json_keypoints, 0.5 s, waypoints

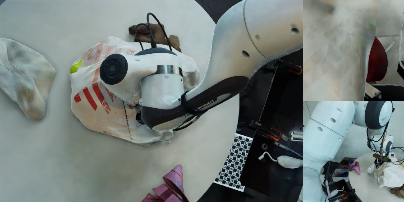R 539 212 100, -23 -6 -97, -30 95 2, 88. Camera 472 361 1045, 7 -16 -98, -91 -41 0
{"arm": {"points": [566.6, 218.4, 216.3, 554.7, 160.3, 98.9, 522.6, 263.2, 100.7]}}

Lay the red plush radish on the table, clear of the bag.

{"arm": {"points": [565.1, 217.1, 147.1, 555.9, 157.7, 30.1, 522.7, 260.6, 30.4]}}
